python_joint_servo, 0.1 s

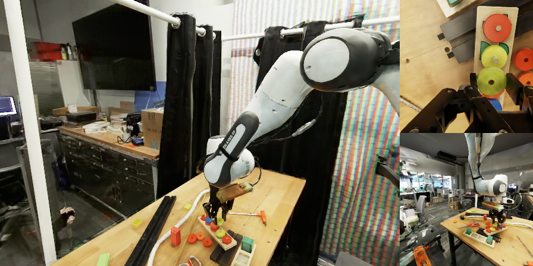R joints -4 32 1 -119 -1 149 10, 572 -34 75, -5 0 -100, 22 98 -1, 36. Camera 136 468 606, 71 -65 -25, -68 -74 -1
arm.servo_j([-0.072, 0.564, 0.014, -2.071, -0.021, 2.600, 0.174])
arm.gripper.move(0.036)

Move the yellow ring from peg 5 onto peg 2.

arm.servo_j([-0.057, 0.546, 0.018, -2.096, -0.018, 2.572, 0.195])
arm.gripper.move(0.000)
